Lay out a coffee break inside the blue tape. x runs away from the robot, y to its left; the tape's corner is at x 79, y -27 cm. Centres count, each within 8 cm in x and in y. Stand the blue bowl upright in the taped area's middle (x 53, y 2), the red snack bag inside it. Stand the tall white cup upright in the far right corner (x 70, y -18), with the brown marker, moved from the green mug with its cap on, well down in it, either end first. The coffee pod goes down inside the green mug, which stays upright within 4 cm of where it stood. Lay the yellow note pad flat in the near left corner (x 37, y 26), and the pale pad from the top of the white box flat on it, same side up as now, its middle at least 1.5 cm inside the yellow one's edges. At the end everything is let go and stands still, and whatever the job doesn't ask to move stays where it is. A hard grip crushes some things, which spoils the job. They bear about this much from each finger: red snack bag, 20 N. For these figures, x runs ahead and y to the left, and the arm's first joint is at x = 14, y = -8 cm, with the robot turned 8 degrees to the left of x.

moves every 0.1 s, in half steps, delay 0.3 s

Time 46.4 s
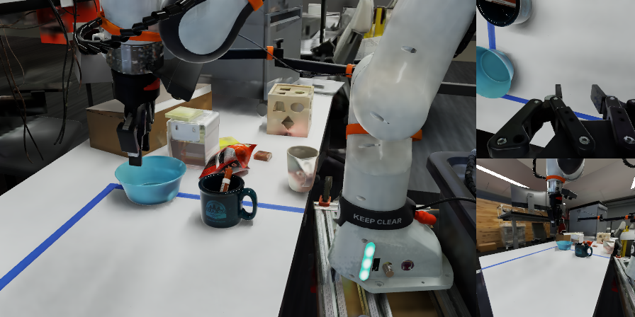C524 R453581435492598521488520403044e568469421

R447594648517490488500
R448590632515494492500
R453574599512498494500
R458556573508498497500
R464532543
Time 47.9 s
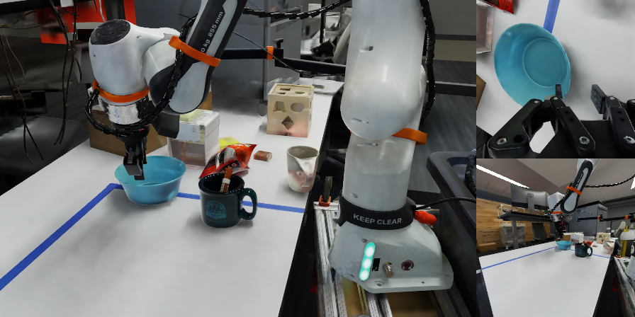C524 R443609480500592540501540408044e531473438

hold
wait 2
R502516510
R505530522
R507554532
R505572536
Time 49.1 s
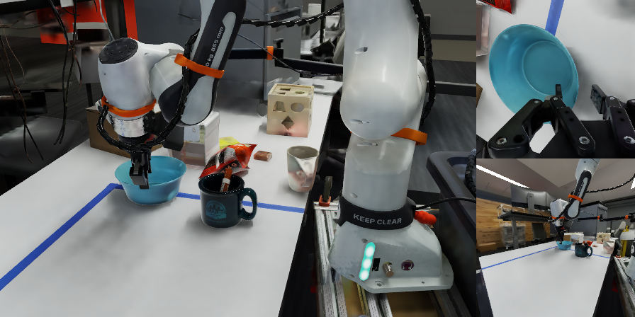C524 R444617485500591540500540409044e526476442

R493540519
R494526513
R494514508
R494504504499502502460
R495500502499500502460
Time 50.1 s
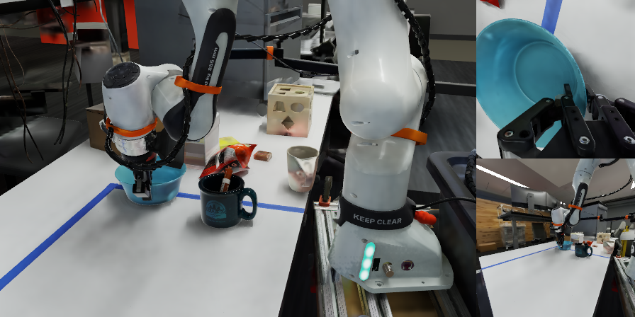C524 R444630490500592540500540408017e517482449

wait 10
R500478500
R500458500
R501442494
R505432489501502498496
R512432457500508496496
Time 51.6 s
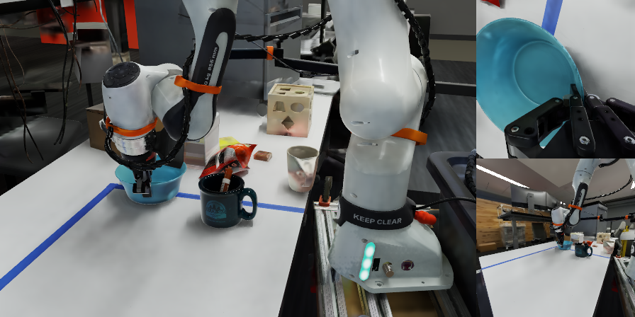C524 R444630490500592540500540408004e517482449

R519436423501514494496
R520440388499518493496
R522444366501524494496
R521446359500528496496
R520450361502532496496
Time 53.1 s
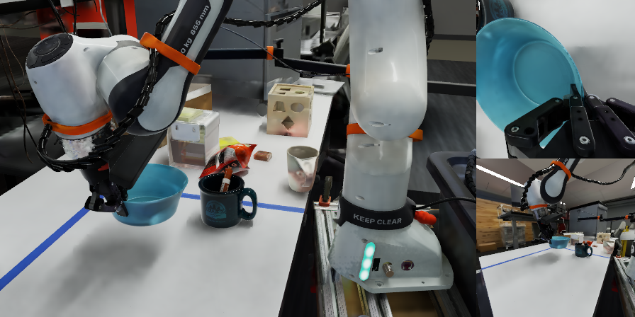C524 R444610433513593535464537415004e526474429

R518562458502514492496
R510566483502510492496
R504562495503506495496
R499556497
R498548499
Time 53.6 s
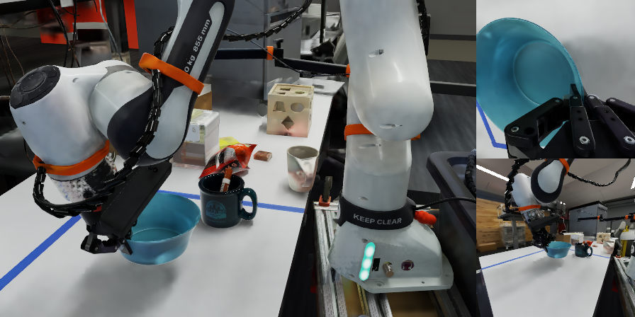C524 R449618415518592534455538419004e520477426

R496540498
R496532498
R496526498
R498518499
R498514499
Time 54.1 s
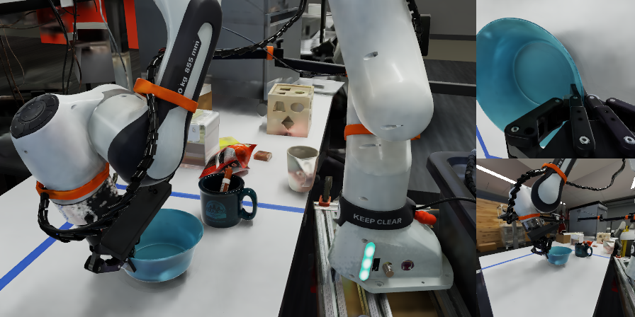C524 R450627415520592534454539420004e514481427

R498510499503502499536
R498508499503502499536
R500506500503500499533
R503508499503500499524
R503508499503500499515
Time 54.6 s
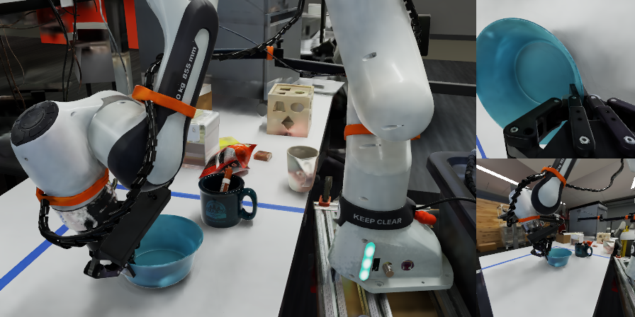C524 R449628414520592534454539420011e512482427

R503506499503500499506
hold
hold
hold
R499496502
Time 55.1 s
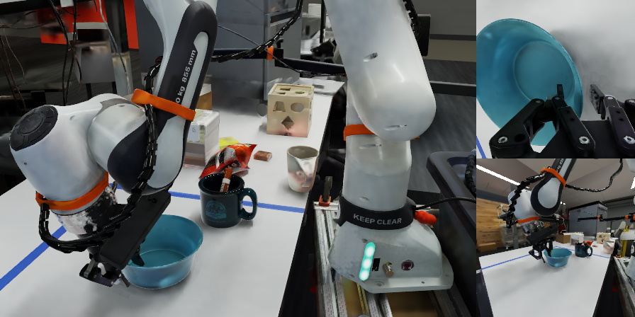C524 R449630414520592534454540421040e511482426

hold
hold
R504498502
R504498502
R504498502
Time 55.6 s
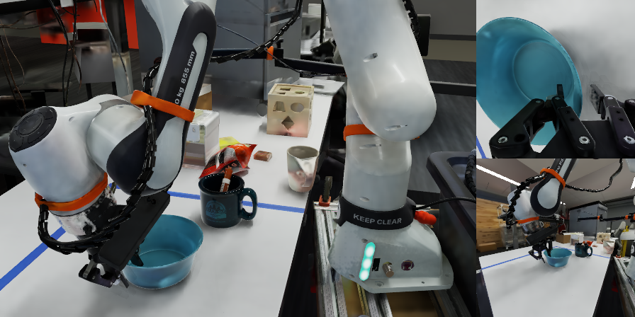C524 R449630414520592535454540421040e511483426

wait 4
R496480494
R493462486
R487434476
R483412465
R491412472497502501500
R500422482496504500500
R524436516496514503500
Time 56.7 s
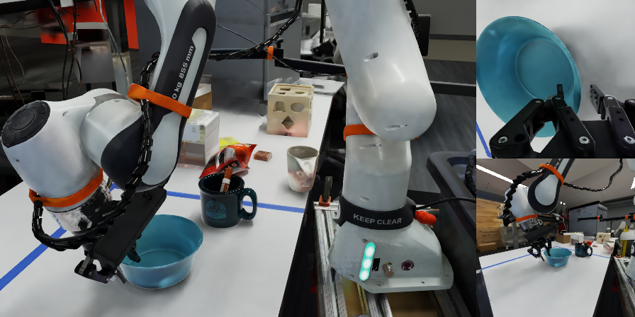C524 R448625413520591536454541422040e513482426

R542444542496522505500
R561448571497532507500
R577446594497540510500
R593440616499552515500
R602436629501560521500
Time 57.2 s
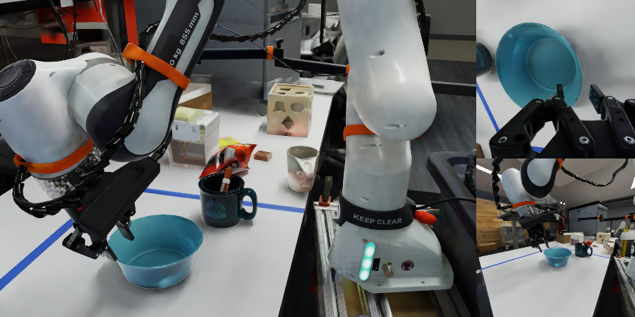C524 R447613413520591535447540426040e521477424

R608436640502566523500
R612436647503570526500
R608442649503572526500
R606446648503574526500
R602454649504576524500
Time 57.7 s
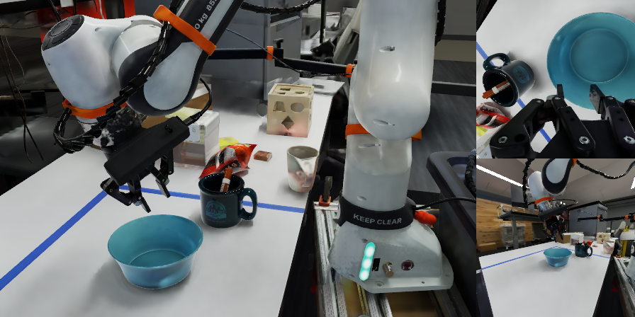C524 R461602436525592530423538449040e540470426

R600462648504578524500
R601472646505580522500
R603480647508580521500
R608492645509582518500
R613502645512582517500
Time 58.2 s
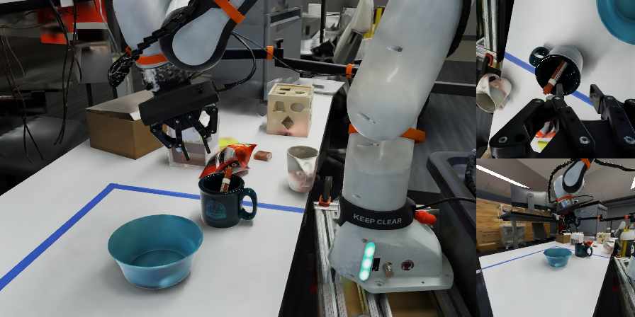C524 R479592467526594522404528493040e560468424

R619518637512580517500
R621528631512580517500
R626540620513578515500
R628548617513578515500
R618554601512570512500
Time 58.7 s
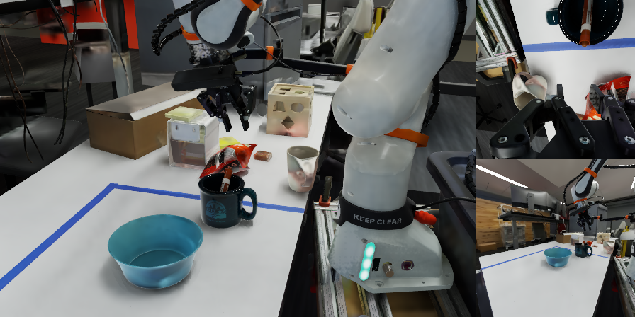C524 R500590496528595514412519544040e565469423

R606556588511562510500
R577550566509546509500
R552542549508534506500
R525528532506520505500
R506518520505512504500
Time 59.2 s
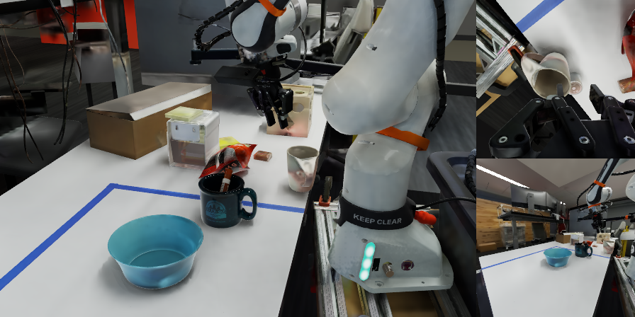C524 R525596515527596507441511580040e563468426

R497510516505506504500
R493506514505502504500
R493506514
R494506513
R497508510
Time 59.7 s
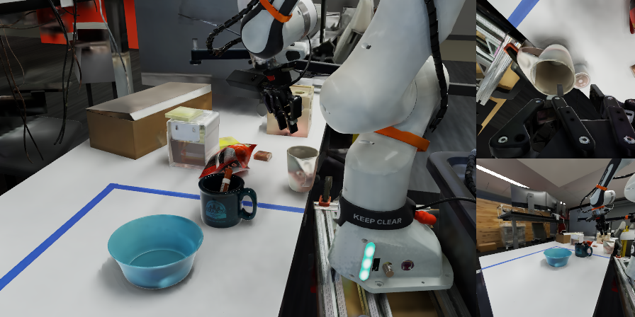C524 R530599519528596506450509586040e561468430

R501506507
R501504503
hold
hold
hold
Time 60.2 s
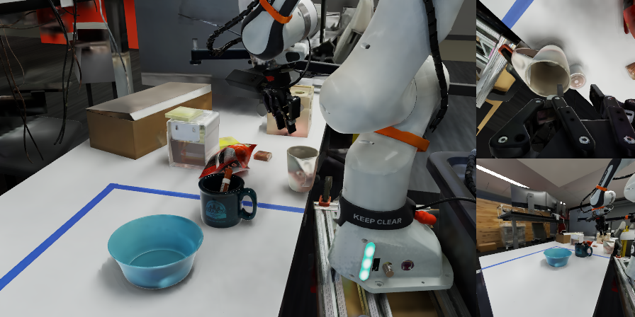C524 R530600520526596507450507586040e560468430

hold
R510518498
R520538496
R524560496
R525574494
R520570494
R517564497
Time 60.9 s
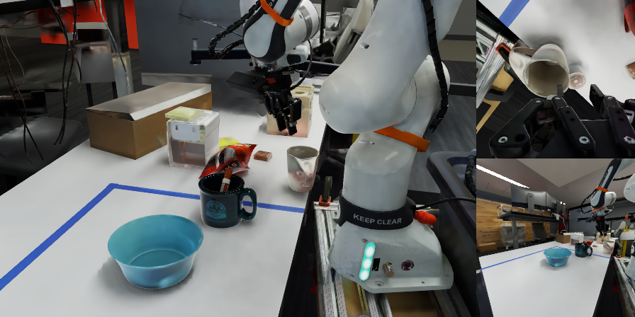C524 R530601521526596508450506586040e560468431

R514556498
R513550500
R512546499
R512542499
R508530497
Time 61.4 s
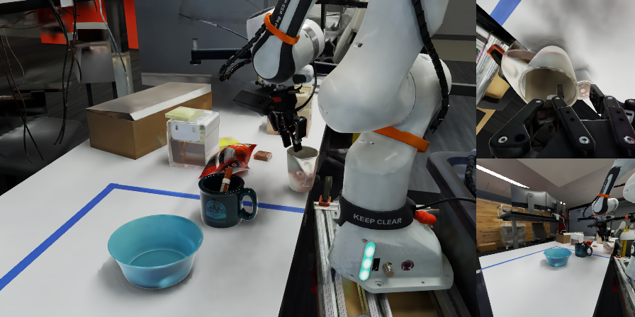C524 R534614521526596508450507586040e555469440

R506518496
R502508496500502500460
R502502496500500500460
R501500498500500500463
R501500498500500500473
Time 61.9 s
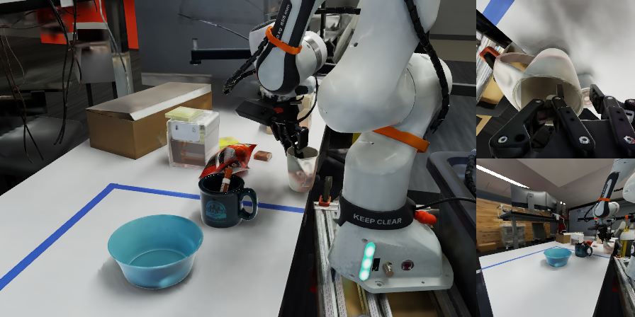C524 R536620521526596507450507586040e552470445

R501500498500500500483
R501500498500500500492
R502500496500500500493
R502500496500500500493
R502500496500500500493
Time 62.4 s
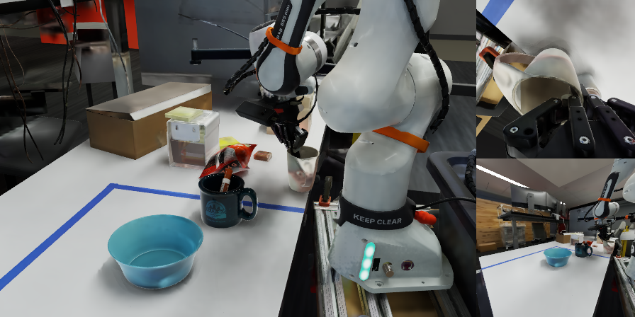C524 R536620521526596507450507586007e552470445

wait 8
R499480497
R499460497
R496440498
R495420497
R472406489497502501494
R450400480
R417394469496500500494
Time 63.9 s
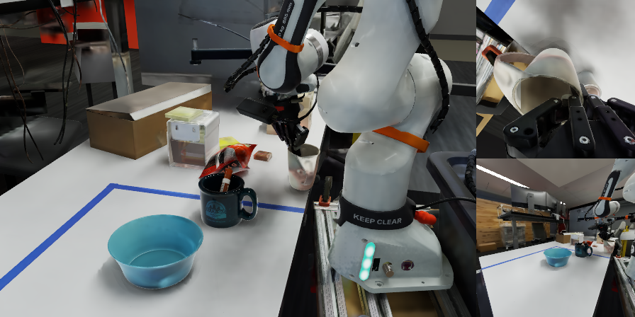C524 R536618521526596508450506587007e553470443

R392388462496500500494
R373388459496502500494
R362392459496506498494
R352404458495508497494
R345416459495510497494
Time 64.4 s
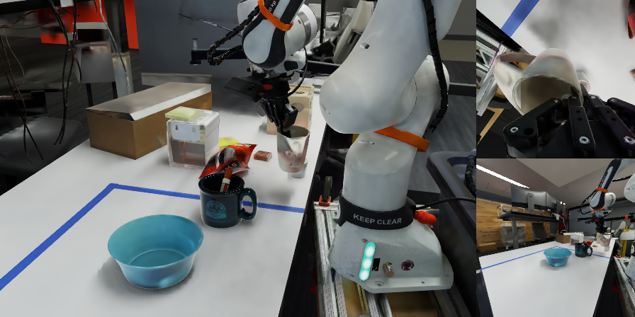C524 R526602517525596508453506588007e559468431

R345436463495510497494
R346452466493510497494
R350472470493508497494
R349484472491508496494
R342496473490510497494
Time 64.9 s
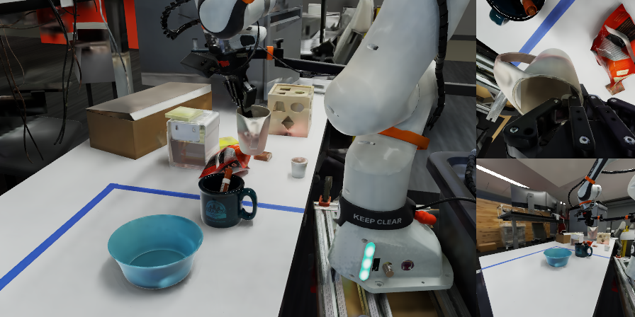C524 R501588510525596508456504590007e558468428

R336502472490510497494
R320514469491512496494
R307524468491512496494
R296542467491514496494
R292556467489516495494
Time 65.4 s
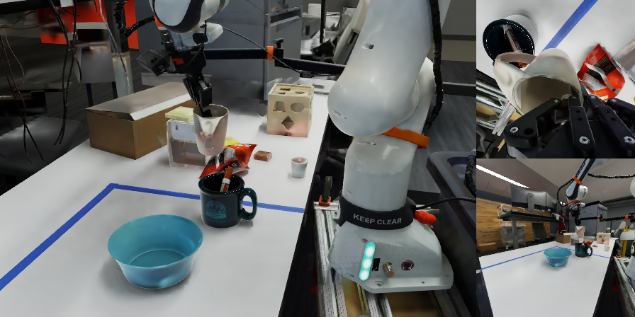C524 R480587506525597507460503592007e548469435

R302572469489518495494
R313584473488518497494
R355588479490516497494
R391586483491512496494
R429572486490508497494
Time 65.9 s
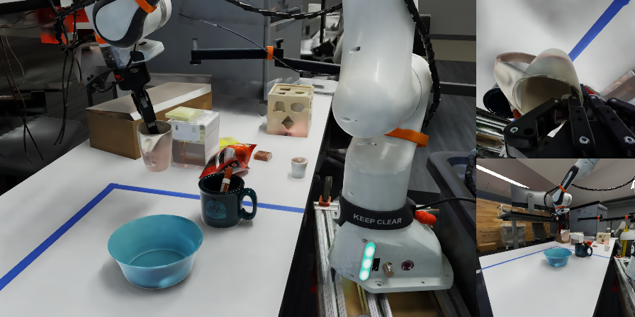C524 R448595501525597506467503595007e527477447

R450558489492504498494
R462542491493502501494
R465532490
R468522489
R468516487
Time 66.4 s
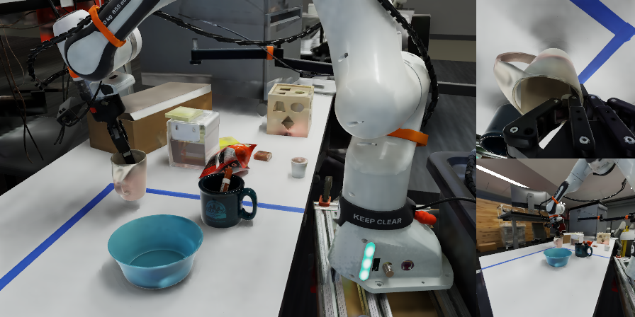C524 R433614500528596502474506596007e510490456

R470510488
R470508488
R470502488
R470498488
R470498488498500504523
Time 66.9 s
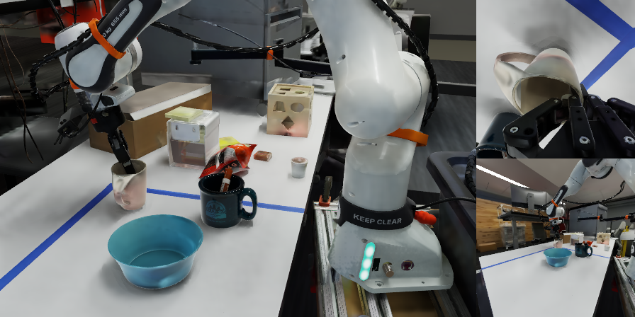C524 R433620500528596501475507596007e507493457

R470498488498500504523
R475498488496500503521
R482500491497500501511
R493500497
hold
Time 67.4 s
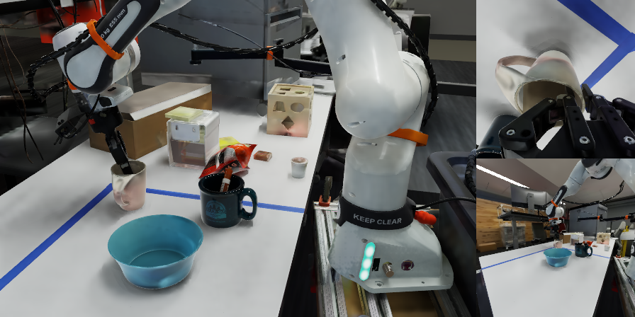C524 R431620499527596501474506596018e507493457

R504498500
R507496499
R505496498
R505496498
R505496498
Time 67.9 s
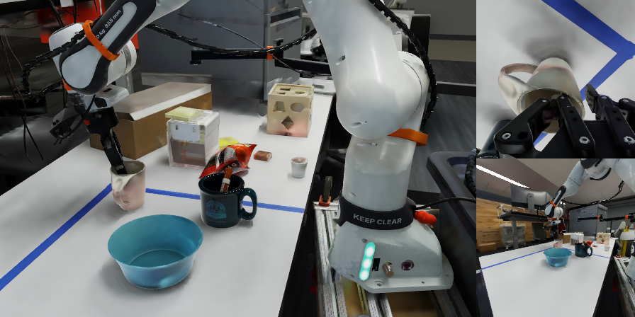C524 R428620499526597500475506597029e505494457

R504496497
R503498499
hold
hold
hold
R496478498
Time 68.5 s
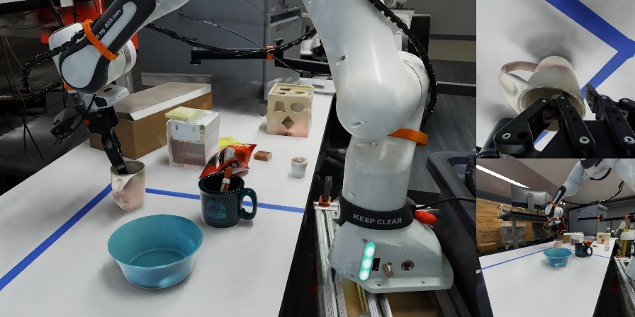C524 R429620499527596500475507597029e505494457

R489456499
R481428498
R477408498
R487414494496494503500
R502428492494490504500
R532444489490478506500
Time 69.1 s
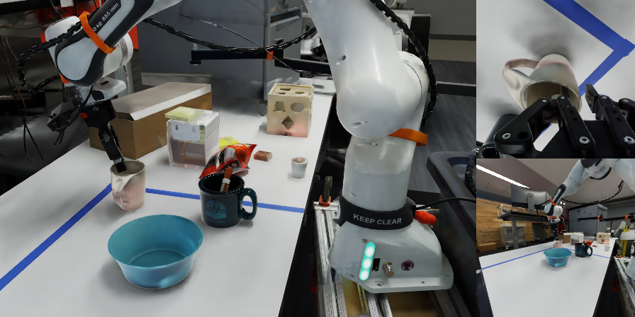C524 R427615499527596500474507596029e506493457

R555456487485466508500
R579462483481456511500
R596462480480450515500
R612464478482444520500
R625468475483440525500
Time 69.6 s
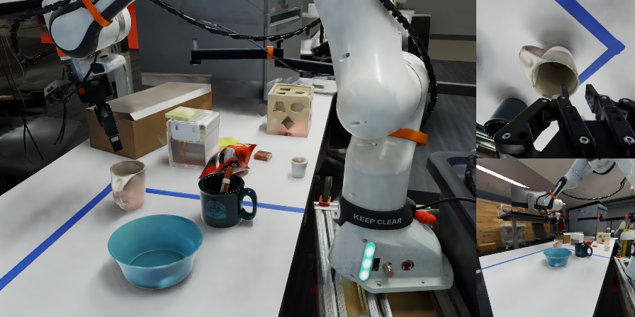C524 R428602498525597497462512592029e511488454

R656480461491438529500
R682492448494438531500
R705502434501442531500
R718508425503444530500
R705510428506450529500
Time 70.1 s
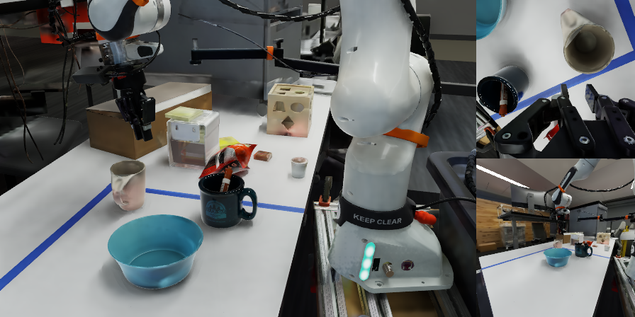C524 R443596496518598491434519573029e525478449

R689510433509456528500
R647510448508466524500
R609510461510476520500
R565508476508486515500
R533508487508492511500
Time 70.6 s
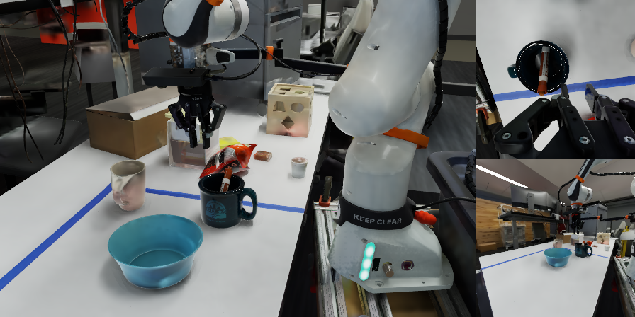C524 R479597484505599491410509542029e555468428

R515508496507496508500
R506508501506500505500
R504510502505500504500
R503510504
R504510502
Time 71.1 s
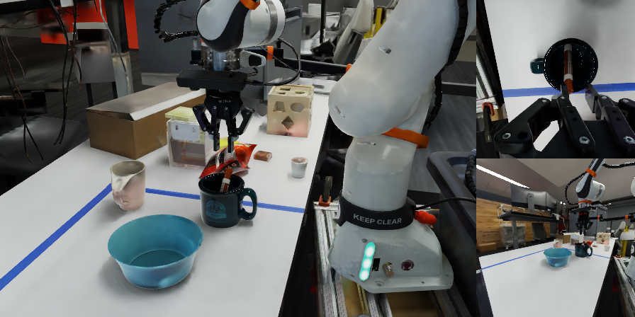C524 R490597480500600493406503534029e567469418

R504506500
hold
hold
hold
hold
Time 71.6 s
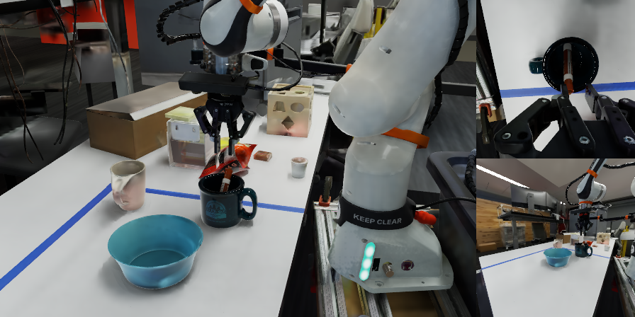C524 R490599480499600494406501534029e568470418

hold
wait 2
R500520500500504500500
R503538499500508500500
R502560496501508498500
R500576496499508497500
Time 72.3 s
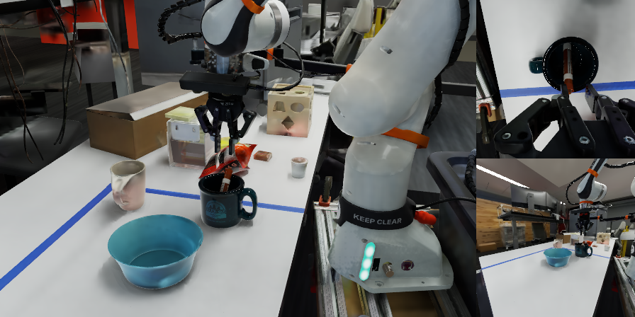C524 R490598480498600495406500534029e568470418

R497578496497508496500
R493572497497506496500
R490560497497506496500
R490550497
R490542497
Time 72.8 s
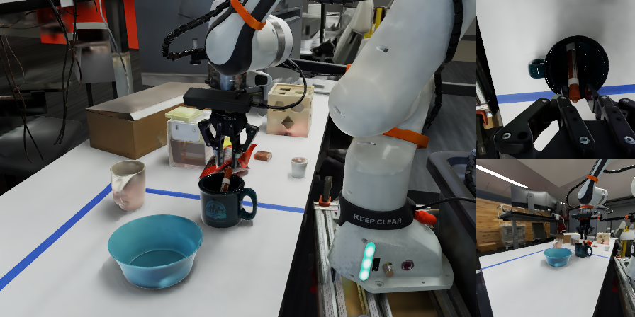C524 R492607480497600496407499536029e564469422

R490538497
R490536497
R491536496
R491534496
R492534494
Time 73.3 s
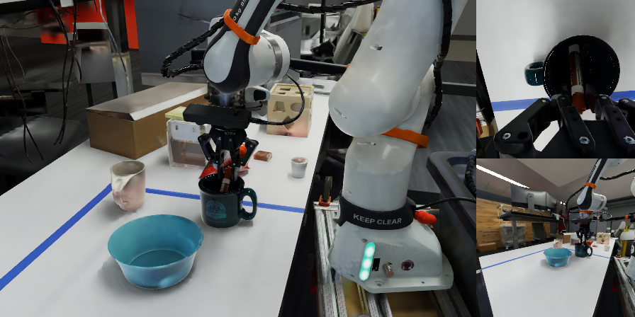C524 R491615480498600495407500536029e556468428

R494526495
R493520497
R493514497500504500475
R493510497500504500475
R493508497500502500479
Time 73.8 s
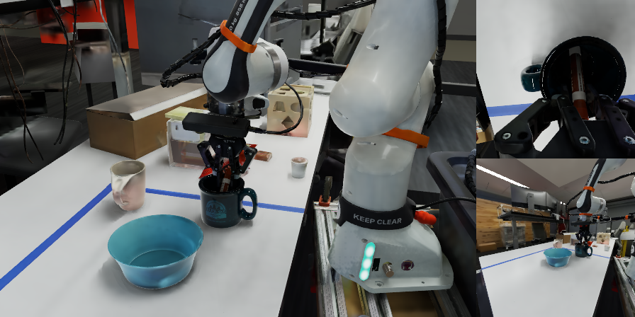C524 R491619479498600495407500536029e552468431

R494508495498502499487
R495508496498502499487
R495508496498502499487
R495508496
R495508496
